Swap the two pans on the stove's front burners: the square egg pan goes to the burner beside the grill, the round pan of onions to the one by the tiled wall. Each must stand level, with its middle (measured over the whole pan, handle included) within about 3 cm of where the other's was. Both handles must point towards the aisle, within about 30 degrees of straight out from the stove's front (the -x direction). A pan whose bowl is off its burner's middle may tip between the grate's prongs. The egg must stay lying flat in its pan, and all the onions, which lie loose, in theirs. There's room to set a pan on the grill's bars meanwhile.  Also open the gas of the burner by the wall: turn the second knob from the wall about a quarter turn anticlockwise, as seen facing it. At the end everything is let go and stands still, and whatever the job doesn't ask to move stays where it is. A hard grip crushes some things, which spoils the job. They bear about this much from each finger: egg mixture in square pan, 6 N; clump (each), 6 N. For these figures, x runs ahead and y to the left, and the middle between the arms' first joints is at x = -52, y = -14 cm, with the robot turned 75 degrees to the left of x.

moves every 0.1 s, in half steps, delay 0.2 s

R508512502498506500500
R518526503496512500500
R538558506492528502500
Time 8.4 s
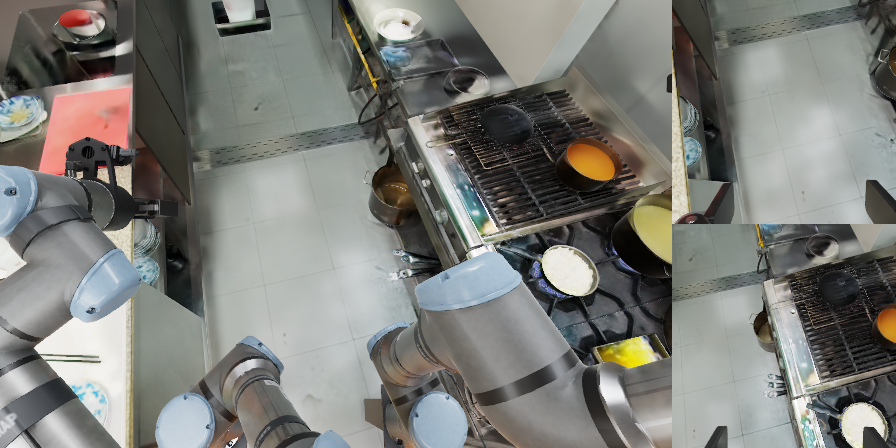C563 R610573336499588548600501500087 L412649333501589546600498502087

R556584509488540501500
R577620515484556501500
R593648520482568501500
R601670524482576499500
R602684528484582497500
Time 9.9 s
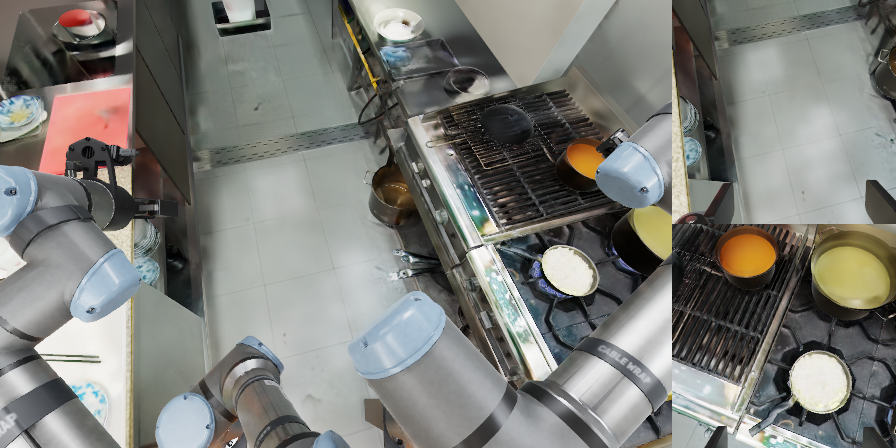C563 R645642347539590519554494416087 L412649333501589546600498502087

R532720526530576476500
R525722522532576474500
R509722511538576472493
R498722500542576471493
R481718485548574469481
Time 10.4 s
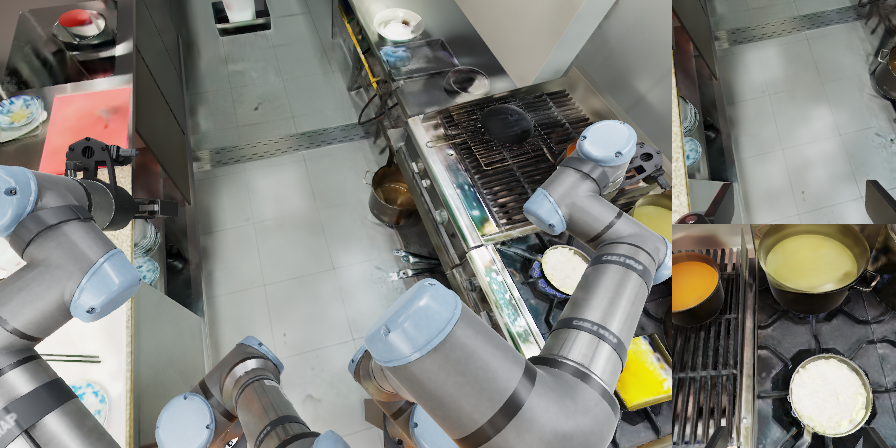C563 R653675352556582511517502401087 L412649333501589546600498502087

R470712472552574467481
R460690463550568469477
R456670459548562471478
R460634461540550476484
R466604468531540480486
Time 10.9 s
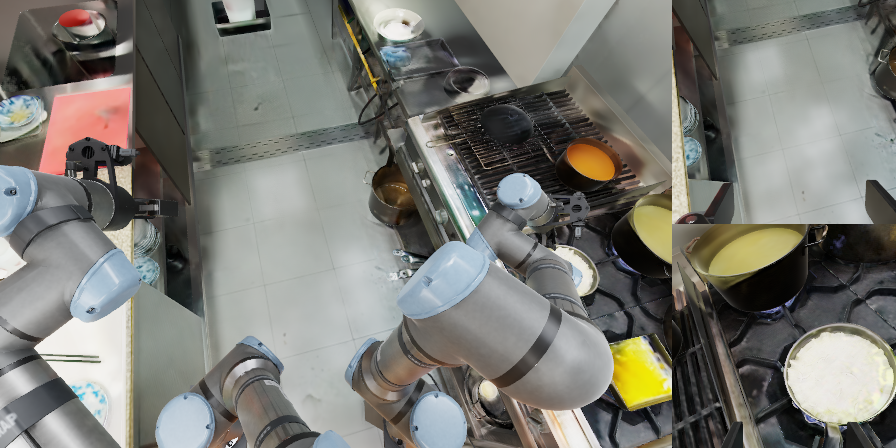C563 R651708351571570505480526406069 L412649333501589546600498502087

R475568478521526487494
R485542487513516491500
R490522493506508496500
R496512496
R498506498
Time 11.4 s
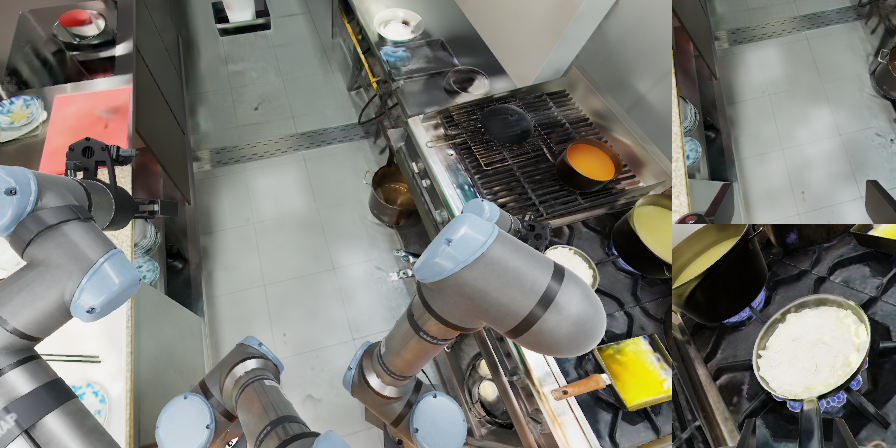C563 R646723346578562500466543416054 L412649333501589546600498502087

hold
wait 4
R508510500
R514522501
R532548500
R550572499
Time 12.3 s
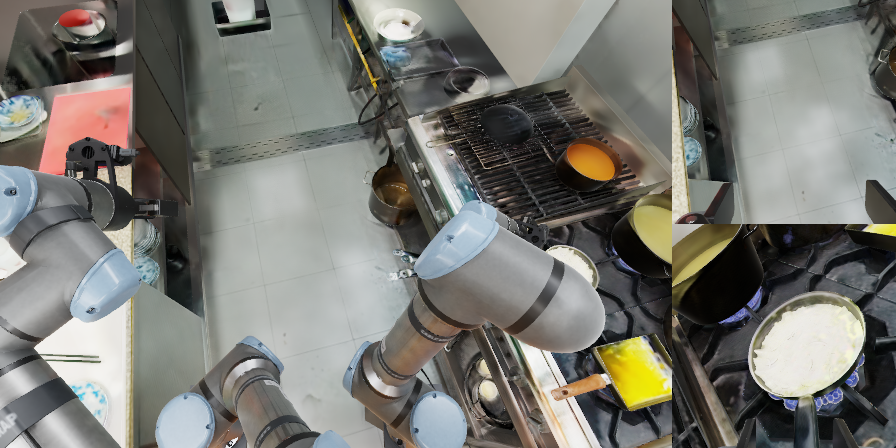C563 R646724346578562500465543417054 L412649333501589546600498502087

R560582500
R564586500
R558574500
R550562499
R534542500500502500460
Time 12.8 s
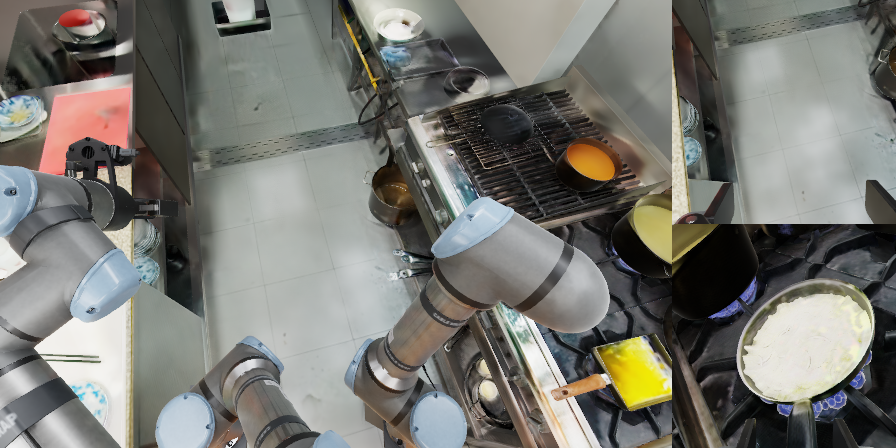C563 R652734346578562500465543417054 L412649333501589546600498502087

R522526499500502500460
R514514501500502500460
R508506500
R506502500500500500460
R504500500500500498473
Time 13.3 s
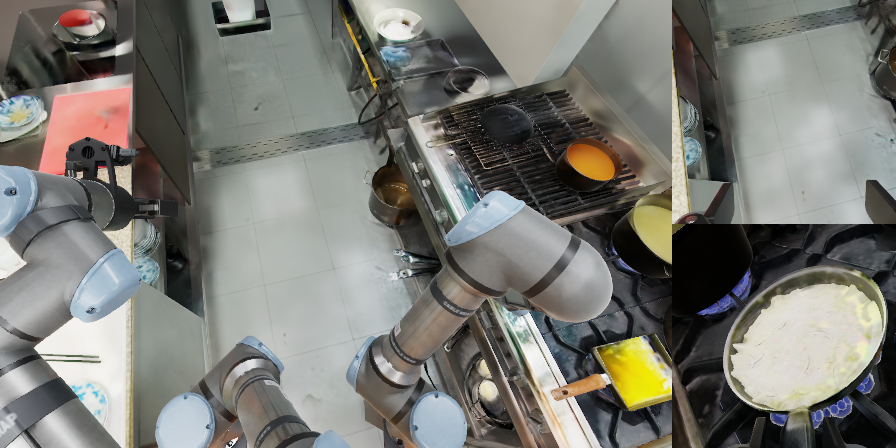C563 R657741346578562499465543417034 L412649333501589546600498502087

R504500500500500500477
R502500500500500500477
R500500500500500500477
hold
hold
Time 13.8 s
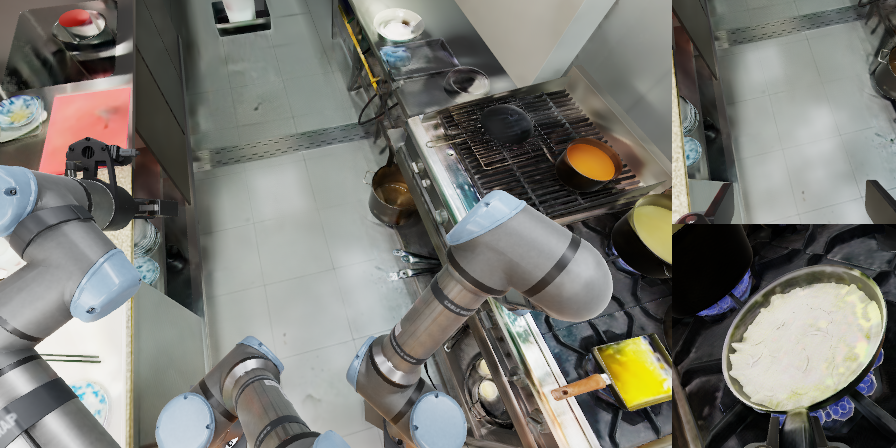C563 R658741346578562499465543417023 L412649333501589546600498502087

hold
R500486500
R500472500
R500444500
R500420500
R500416500
R500420498
R500440500
R500460500
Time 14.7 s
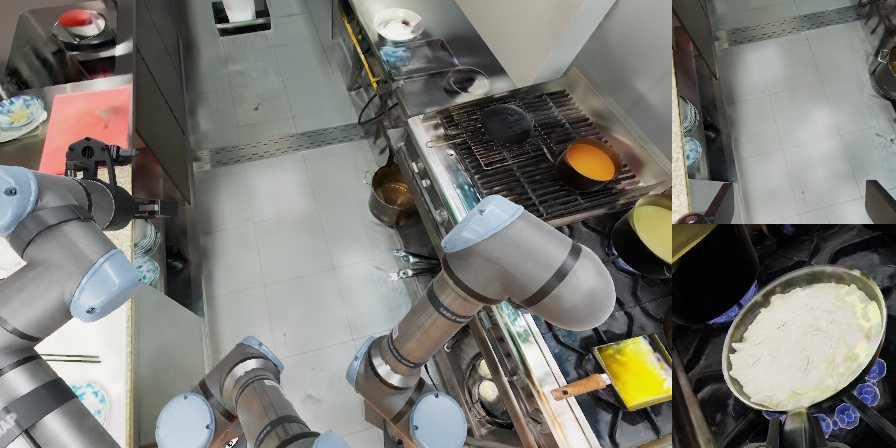C563 R658733346578562499465543417023 L412649333501589546600498502087

R500476500
R500486500
R500490500
R500492500
R500494500
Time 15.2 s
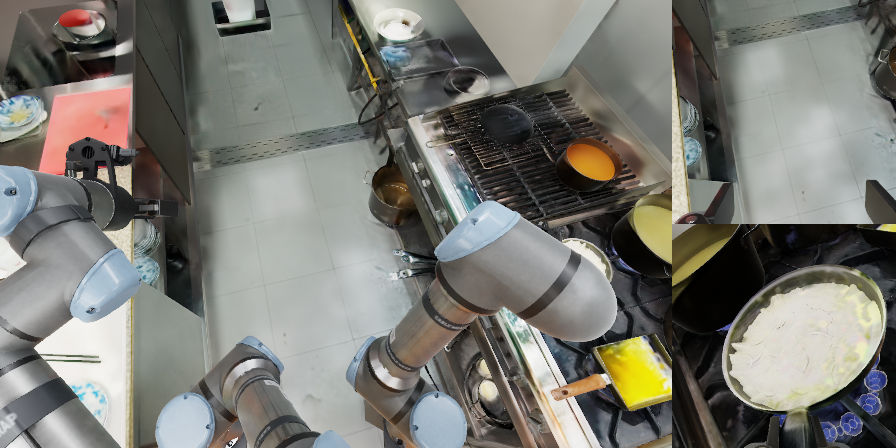C563 R658728346578562499465543417023 L412649333501589546600498502087

hold
hold
hold
hold
hold
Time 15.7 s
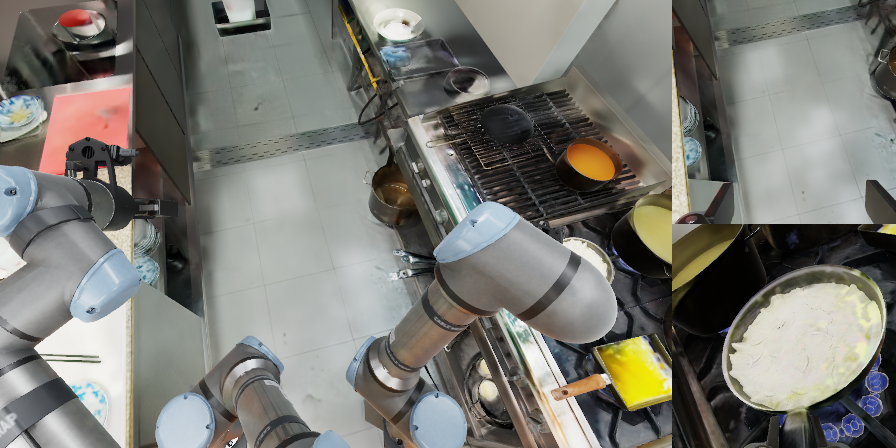C563 R658727346578562499465543417023 L412649333501589546600498502087

R497502514
R494502528500498500490
R484502559500494500490
R479504587500490500490
R468502624500486500490
R461502652500482500490
R453502675500480502490
R450502687498478502490
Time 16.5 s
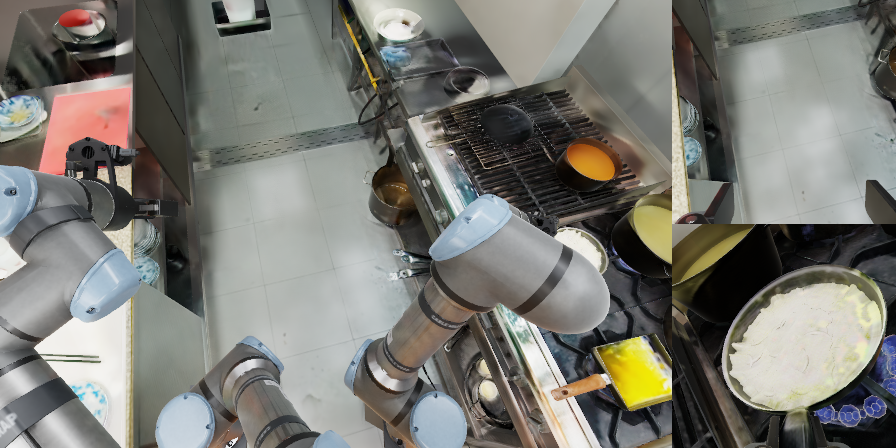C563 R655727356579562502468544416023 L412649333501589546600498502087

R448502695498478502490
R446504699498478500490
R446504699500478500490
R446504699500478500490
R448508685500480500490
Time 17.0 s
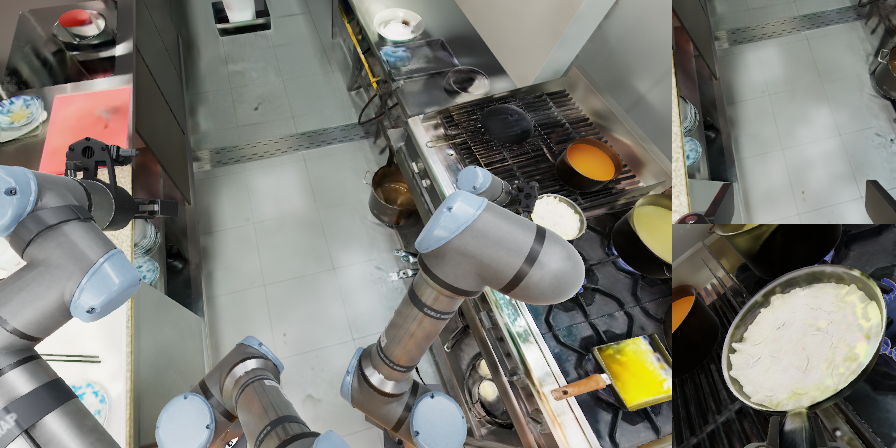C563 R648726383578562511477543413023 L412649333501589546600498502087

R453512671500482502490
R462536636498486502490
R470560602498488502490
R480584567498492500490
R488602539
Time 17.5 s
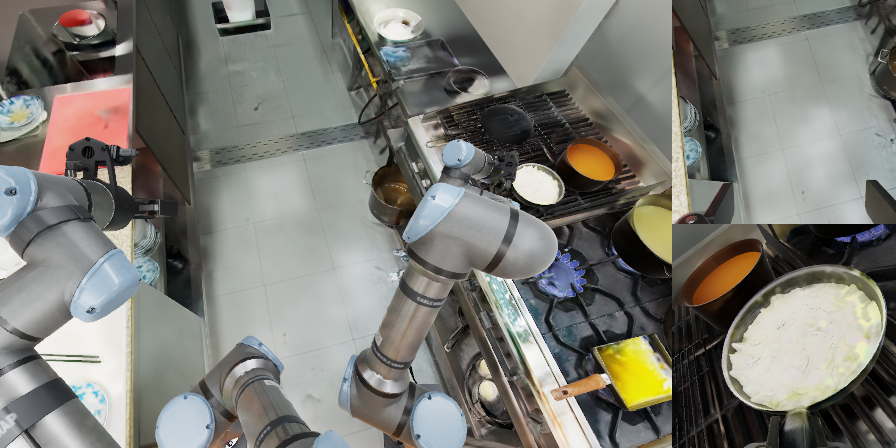C563 R641728410576562518486543411023 L412649333501589546600498502087

R493594522
R497584510
R498558506500500500532
R500538502500500500532
R500522502500500500532
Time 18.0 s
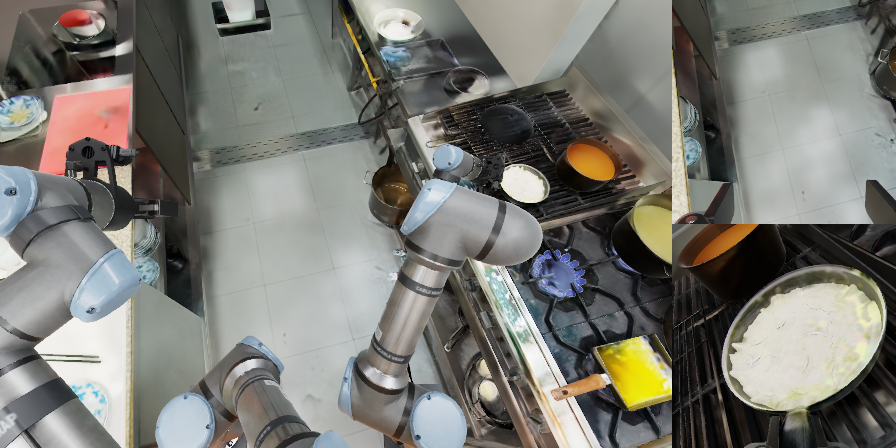C563 R640741416576562520488543410023 L412649333501589546600498502087

R500512502500500500532
R498510502500500502526
R498508500500500502511
R498506500
R498506500
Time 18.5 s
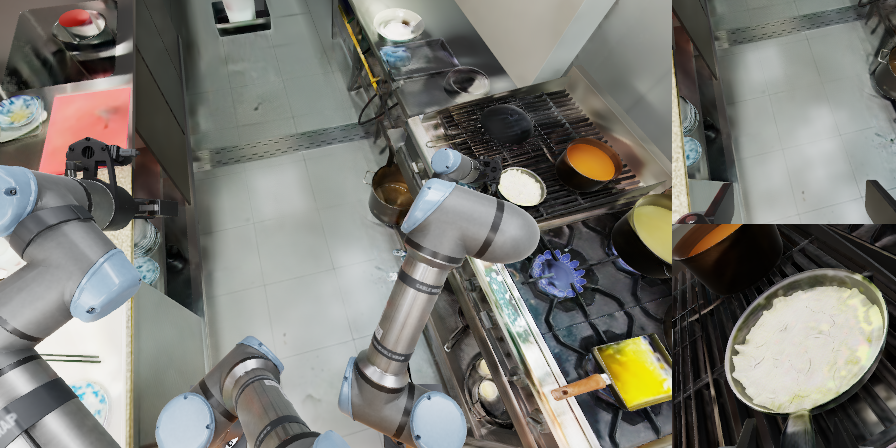C563 R640743417576562520488543410055 L412649333501589546600498502087

R498504500
hold
hold
hold
hold
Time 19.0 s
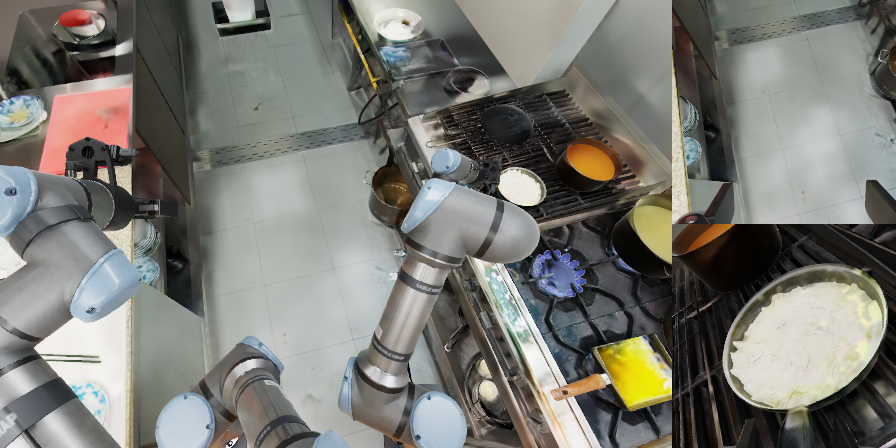C563 R639744417575563520488543410055 L412649333501589546600498502087

R496484498
R490468497
R480432493
R471396488
R470382462498498498500
R472378436496496498500
R489404391492492500500
R505432352488488499500
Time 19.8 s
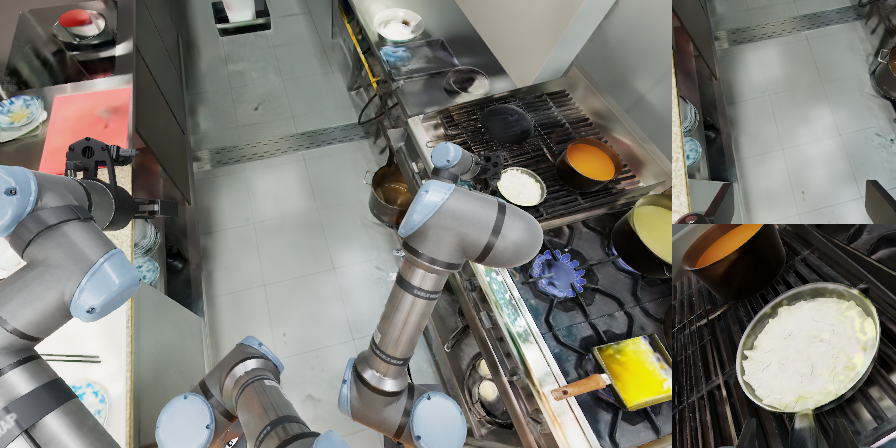C563 R636735415575563520488542410055 L412649333501589546600498502087

R523460319484486499500
R535480298482486499500
R539490284482484499500
R542496278480484499500
R542498274480484499500
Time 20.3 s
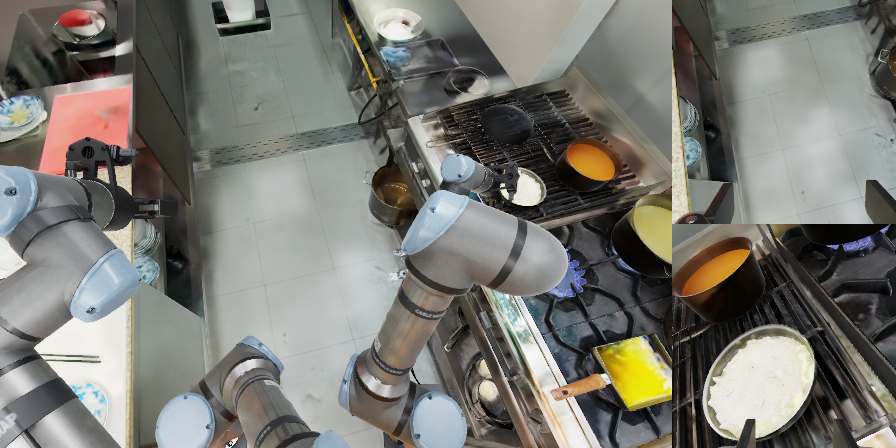C563 R637726392574564520494536407055 L412649333501589546600498502087

R542500274480484499500
R542502274480484499505
R542502274480484499505
R540502274480484499506
R540502274480484499506
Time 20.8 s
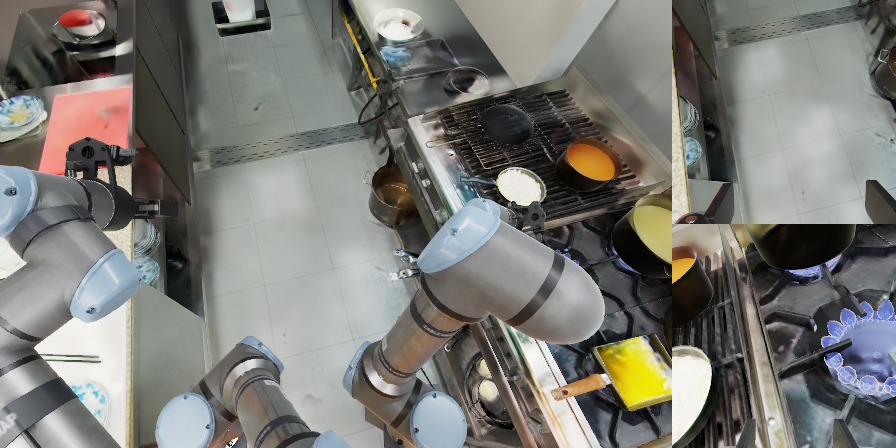C563 R644726359572566519502525403055 L412649333501589546600498502087

R540500274480484499500
R540500274480482499500
R540500274480482499500
R540502274480482497500
R540502274480484497500
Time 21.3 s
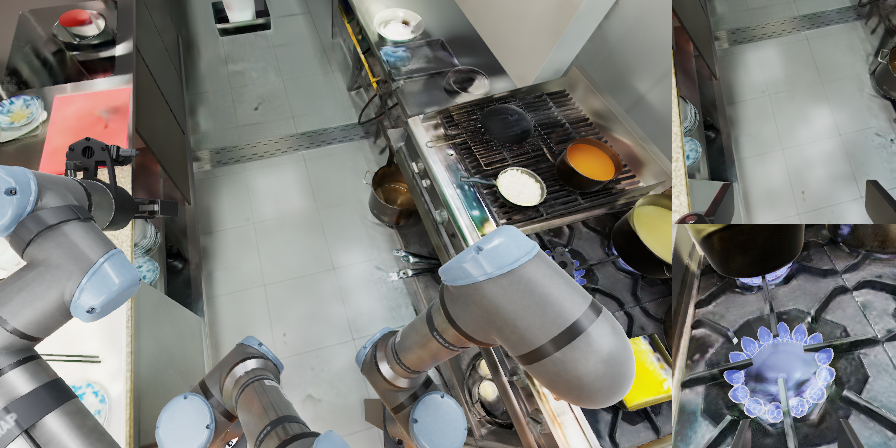C563 R651727324571569518510515402060 L412649333501589546600498502087

R542502274480484497500
R542504276482486497500
R544504276484486497500
R543506294488490497500
R542508308492492498500
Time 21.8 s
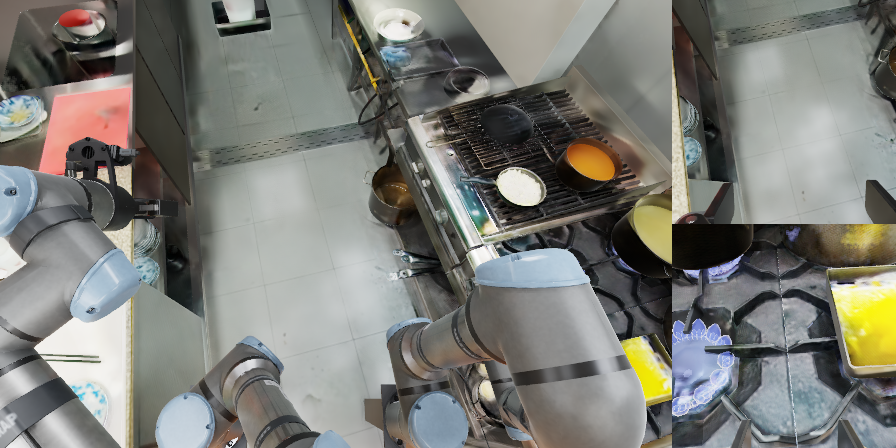C563 R657728290569570517519504402060 L412649333501589546600498502087

R536508346494496498500
R528506377
R519504419
R511502451
R506500474
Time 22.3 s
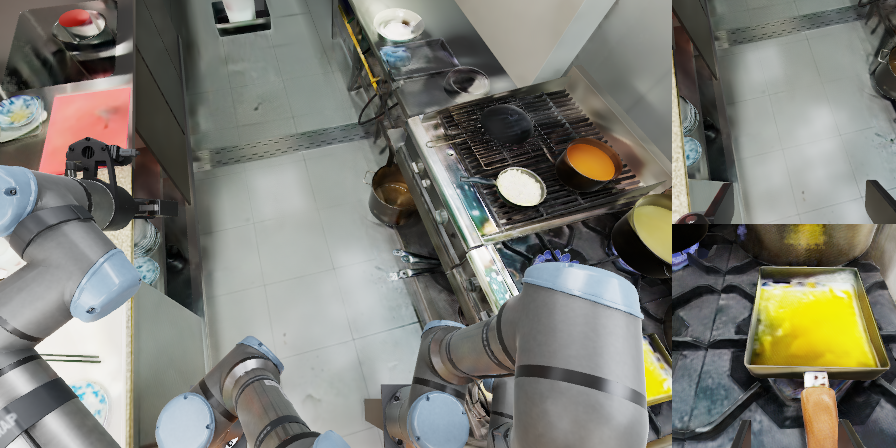C563 R663730263569570516523500403060 L412649333501589546600498502087

R503498486
R502498494
hold
hold
hold
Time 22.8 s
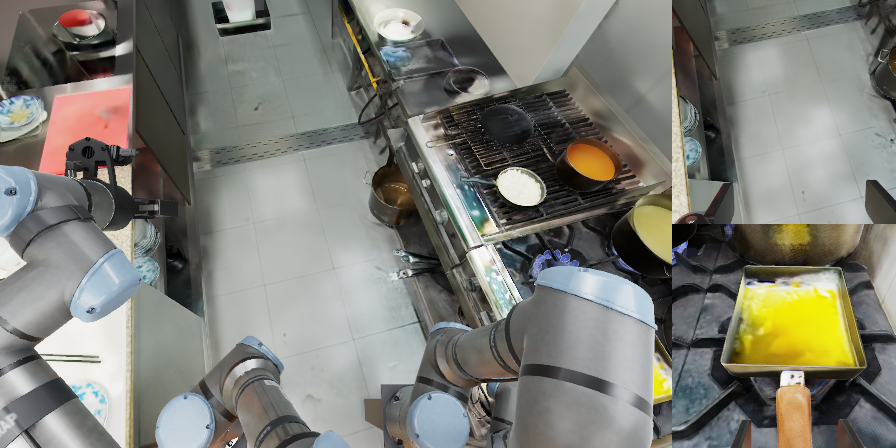C563 R664730259569570516523500403060 L412649333501589546600498502087

hold
R506512502
R510522503502500498500
R522550505502500496500
R532572506502500494500
R540582508502500494500
R543586511
R539576510
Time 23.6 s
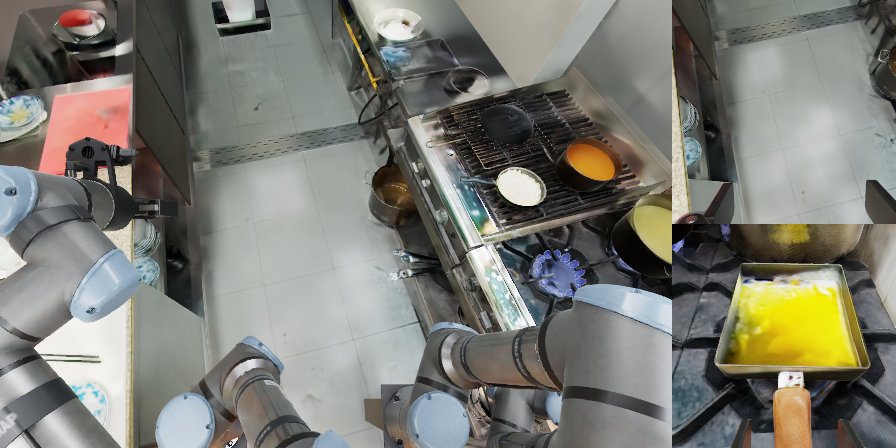C563 R667734259571569516523500403060 L412649333501589546600498502087

R533564510
R524544507500500498460
R514528505500500500460
R508516502500500500460
R502508502
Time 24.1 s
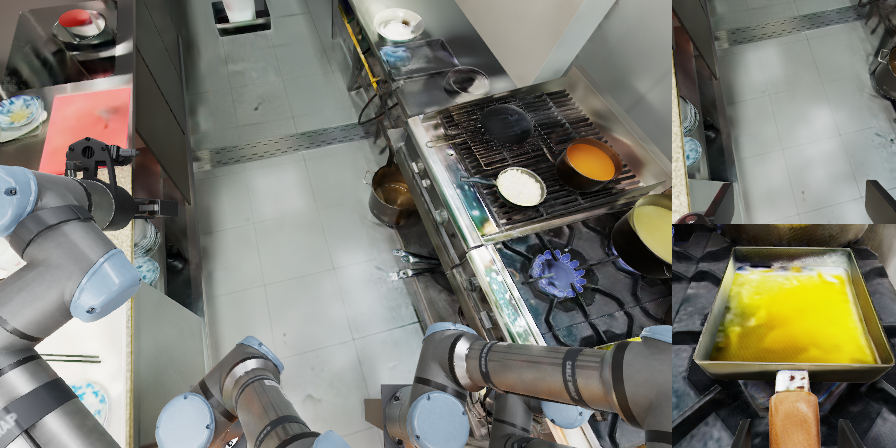C563 R672745260572568516522500403060 L412649333501589546600498502087

R500504502500500500460
R500504502500500500466
R500504500500500500466
R500502500500500500466
R498502500
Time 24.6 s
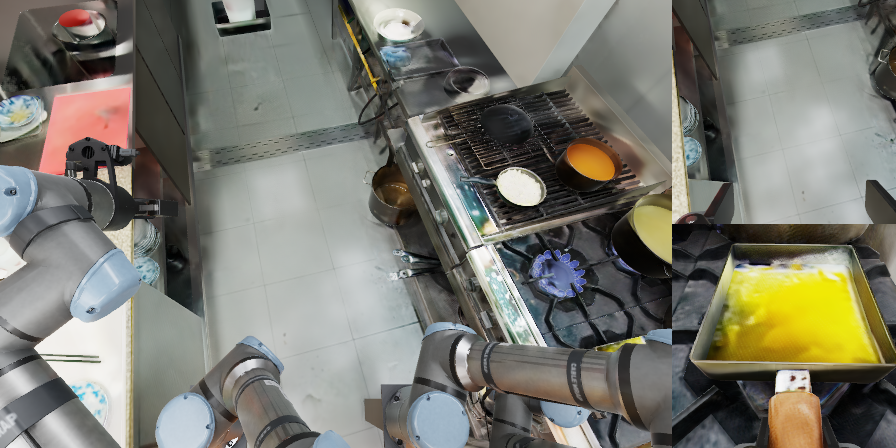C563 R673746260572567516522500403034 L412649333501589546600498502087

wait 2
R498488500
R498474500
R498446500
R500420500500500498490
R500418500
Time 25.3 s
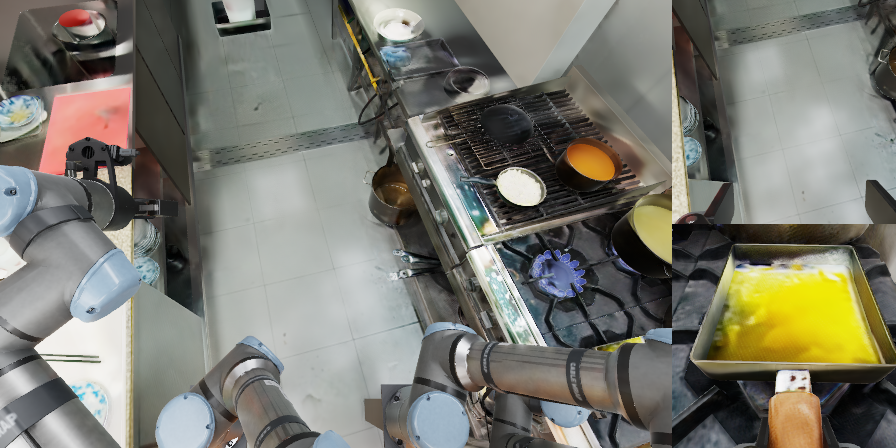C563 R673745260572568516522500403034 L412649333501589546600498502087

R500420500
R500442500
R500462500
R500478500
R500486500
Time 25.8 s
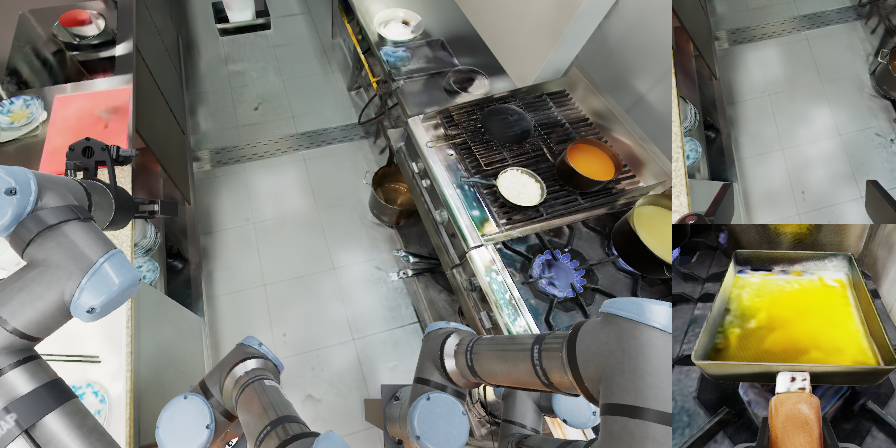C563 R673735260572567516522500403034 L412649333501589546600498502087

R500492500
R500494500
R500496500
hold
hold
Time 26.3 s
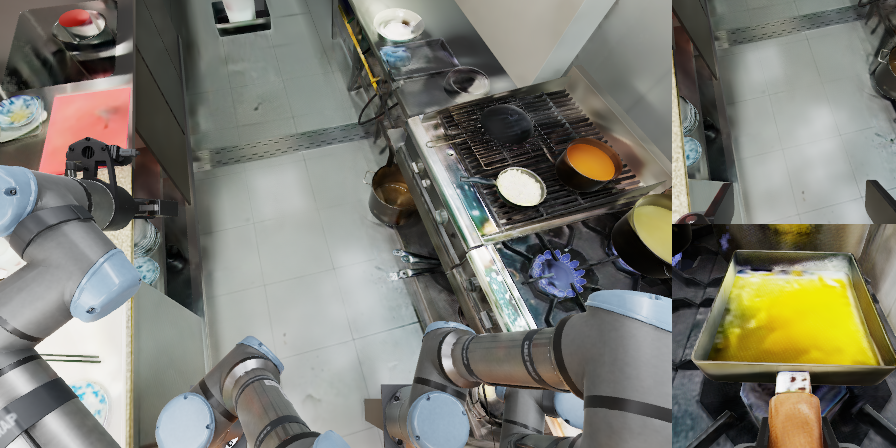C563 R673733261572567516522500403034 L412649333501589546600498502087

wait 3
R497500512
R495500524
R487498553500502498490
R481496579
R473496613
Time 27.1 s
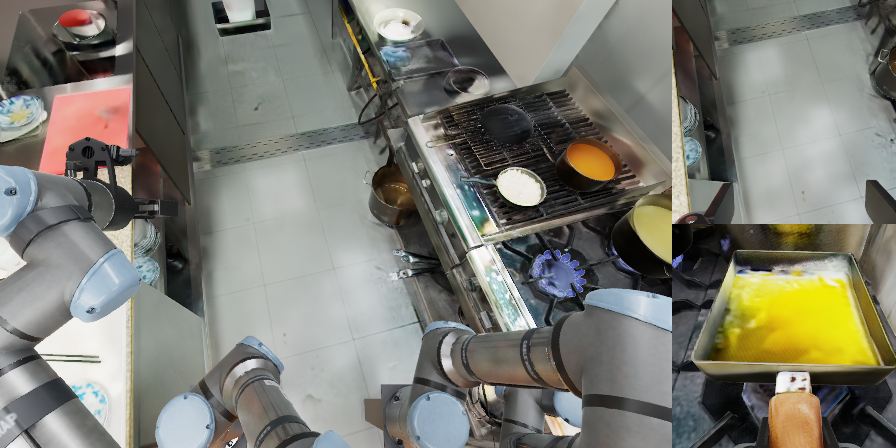C563 R673732262573567516522500403034 L412649333501589546600498502087

R465494640500504498490
R462492660500506498490
R457490674500506498490
R455488682500506498490
R454488688500506496490
